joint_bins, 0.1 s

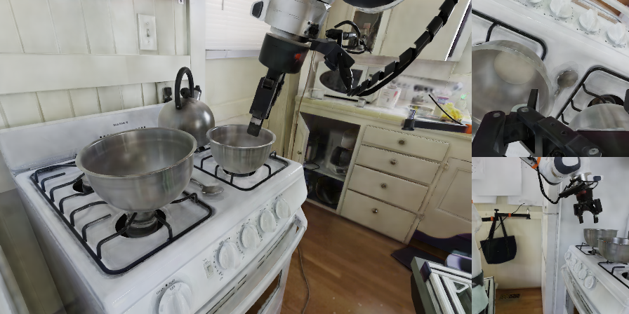R joints -7 -15 1 -130 -2 129 -11, 528 -60 186, 25 -5 -97, -9 99 -8, 87. Camera 400 379 330, 33 -84 -42, -92 -38 4

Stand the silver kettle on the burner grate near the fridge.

124 134 129 134 126 138 109 254
